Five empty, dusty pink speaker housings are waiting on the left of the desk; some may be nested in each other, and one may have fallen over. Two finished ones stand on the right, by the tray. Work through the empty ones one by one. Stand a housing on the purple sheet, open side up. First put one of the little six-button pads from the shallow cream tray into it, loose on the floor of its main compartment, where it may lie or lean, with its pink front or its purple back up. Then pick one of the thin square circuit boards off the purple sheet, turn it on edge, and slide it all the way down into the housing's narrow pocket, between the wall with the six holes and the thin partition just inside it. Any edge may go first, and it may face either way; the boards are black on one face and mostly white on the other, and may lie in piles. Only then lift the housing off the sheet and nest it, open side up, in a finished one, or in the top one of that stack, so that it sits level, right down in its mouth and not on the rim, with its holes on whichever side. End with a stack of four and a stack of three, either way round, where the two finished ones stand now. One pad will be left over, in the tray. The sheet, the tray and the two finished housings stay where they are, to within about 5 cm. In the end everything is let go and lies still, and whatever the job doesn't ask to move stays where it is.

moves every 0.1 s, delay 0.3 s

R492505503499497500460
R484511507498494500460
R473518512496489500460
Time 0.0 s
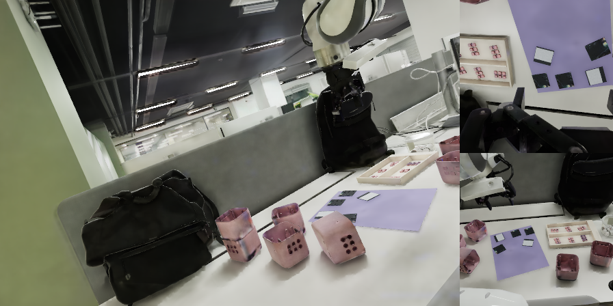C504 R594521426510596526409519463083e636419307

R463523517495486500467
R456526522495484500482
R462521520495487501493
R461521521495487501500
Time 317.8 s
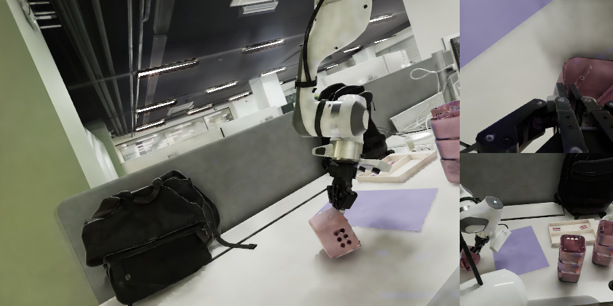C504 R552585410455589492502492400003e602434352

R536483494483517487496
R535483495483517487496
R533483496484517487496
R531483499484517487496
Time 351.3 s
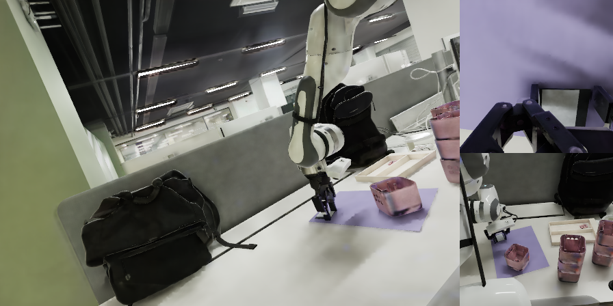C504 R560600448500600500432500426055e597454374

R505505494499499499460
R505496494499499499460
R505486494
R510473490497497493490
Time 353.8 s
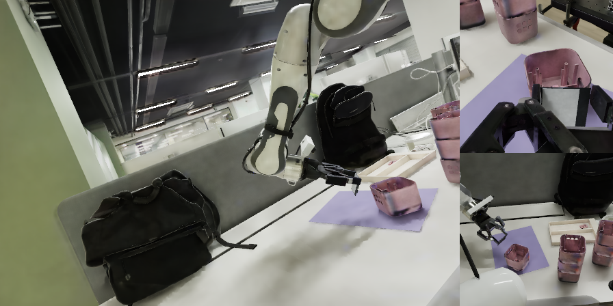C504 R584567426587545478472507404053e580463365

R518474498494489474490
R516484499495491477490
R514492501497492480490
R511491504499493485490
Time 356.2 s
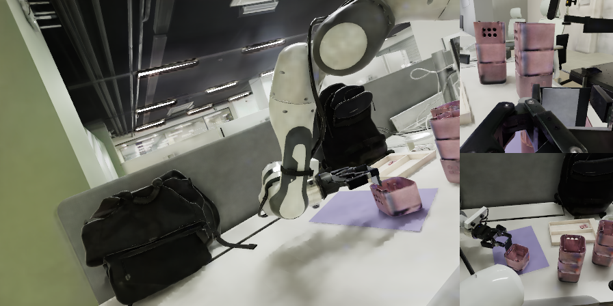C504 R594564422600500492492501400053e571478361

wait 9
R501505499
R501509500
R500512500
R499515501
R497515501
R495515501
R493515502
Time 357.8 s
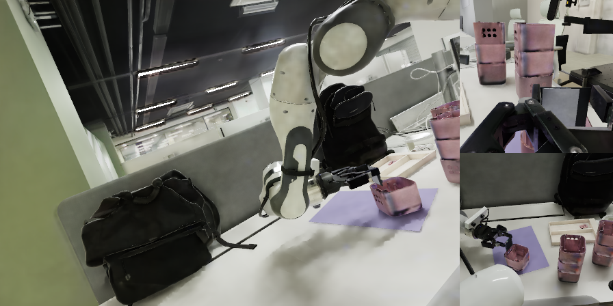C504 R594564422600499491491500400053e571478361

R490515503
R491518503
R492521503
R494524503
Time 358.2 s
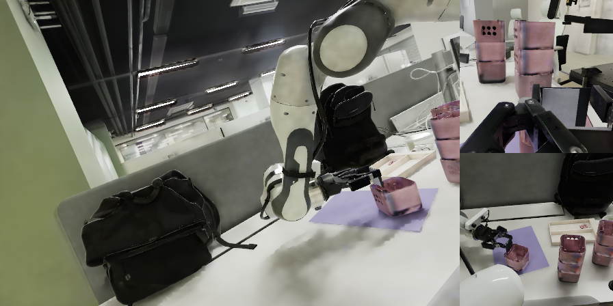C504 R595565421600499492492500400053e571479361

R495525502
R496525502
R495521501
R495520501
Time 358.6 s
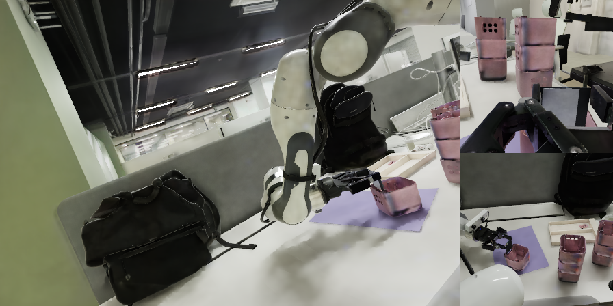C504 R594568422600499493493499400053e570481362

R495520500
R496521500
R496520499
R496520499502502502490
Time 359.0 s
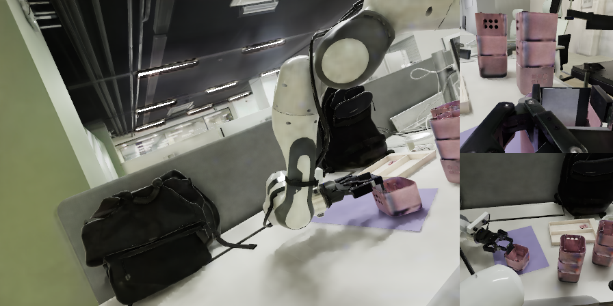C504 R595571422600498493493499400053e570484362

R496520499502502502490
R496520499502502502490
R496520499502502502490
R496520499502502502490
R496520499502501502490
R496520499502501503490
R496520500502501503490
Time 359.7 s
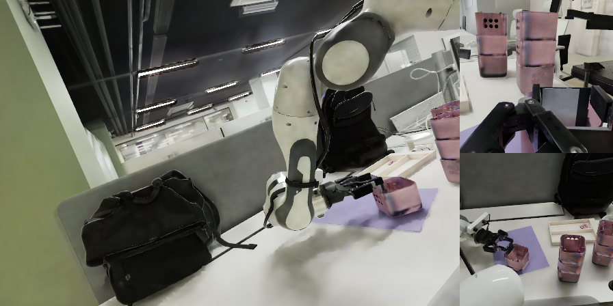C504 R594571422600498493493499400053e570484362

R496520500502501503490
R497514499502501503490
R497509499502501503490
R498502499502501503490
R498495499502501503490
R498488499502501503490
R499480498502501503490
R500476498501501503490
R501473497
R502478496
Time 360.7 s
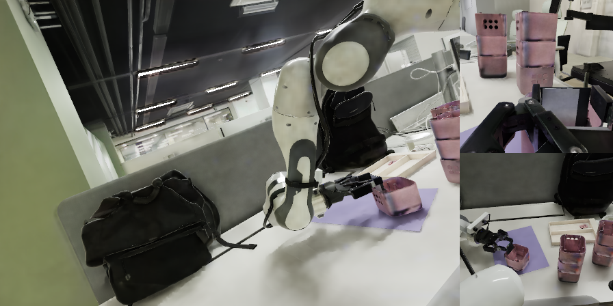C504 R594570422600498493493499400053e570484363

R502483496
R502488496
R502492496
R501493497
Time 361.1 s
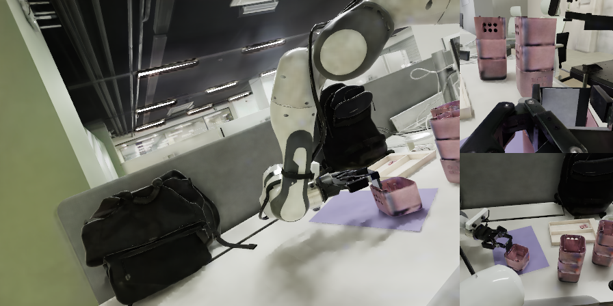C504 R594566422600500491491500400053e571480362

R500495498
R499496500
R499498500
hold
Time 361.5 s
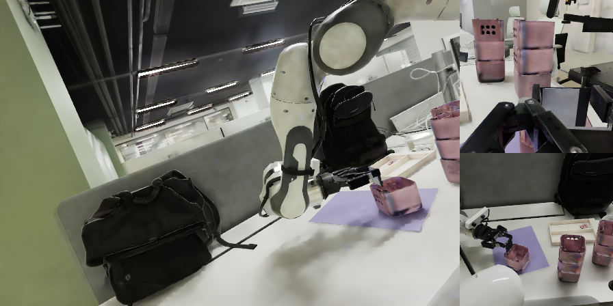C504 R595564421600500491491499400053e571478362

hold
hold
hold
hold
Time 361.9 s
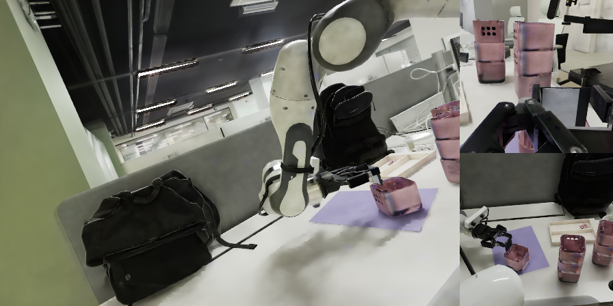C504 R594563421600500492492499400053e571476362

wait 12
R500506502
R499510503
R499513503
R499513503
R496511503
R493508504
R490507504
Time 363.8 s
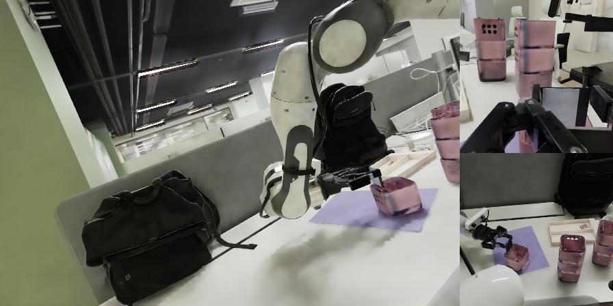C504 R595565421600500492492499400053e571477362

R489507504
R491509503
R493512502
R495515500
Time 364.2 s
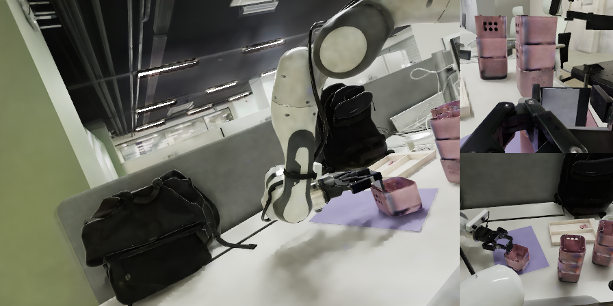C504 R594567422600500493493500400053e571480362

R496516499
R497516499
R496513499
R497512499
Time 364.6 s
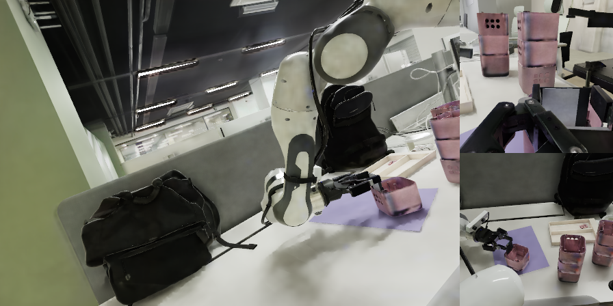C504 R594570422600500494494500400053e570482362

R497512499501503501490
R497513498501503501490
R497513498500503501490
R497511498500503502490
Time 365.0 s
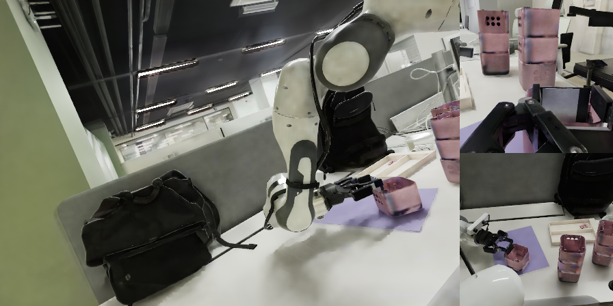C504 R594573422600499494494500400053e570485363

R497509498500503502490
R497506498500504502490
R496505499500504502490
R496505499500504502490
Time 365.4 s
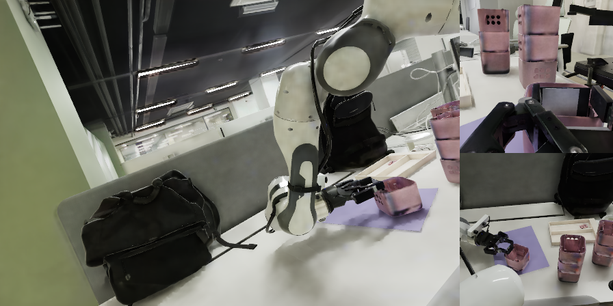C504 R594575422600498495495500400053e569487363

R497505498500504502490
R498505497500504502490
R499503497500503501490
R499501498
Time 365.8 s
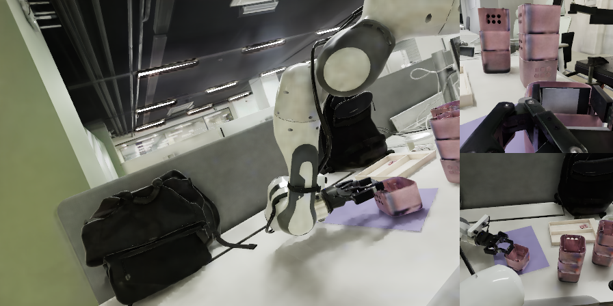C504 R594575422600499495495501400053e569487363

R499500498
R499499498
hold
hold
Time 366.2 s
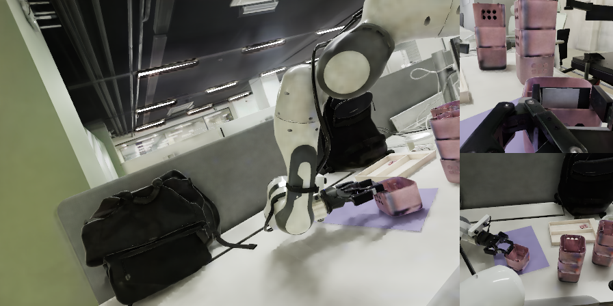C504 R594576422600500492492500400053e570488364

hold
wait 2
R500499500500500500514
R500499500500500500511
R500499500500500500511
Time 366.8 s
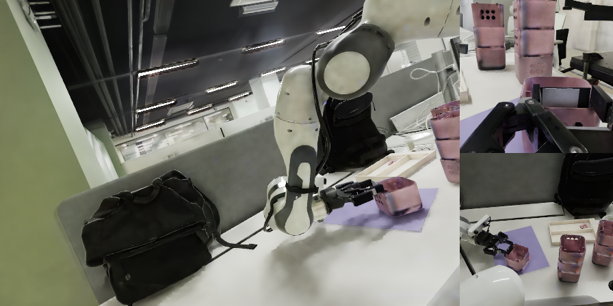C504 R593576422600500491491500400053e570488364

R500499500500500500508
hold
hold
hold
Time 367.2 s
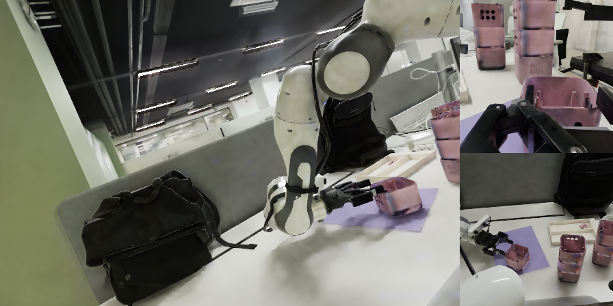C504 R593576422600500491491500400064e570488364

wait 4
R500490500
R501480500
R502473502500500507500
R504469504500499514500
R507475504500499522472
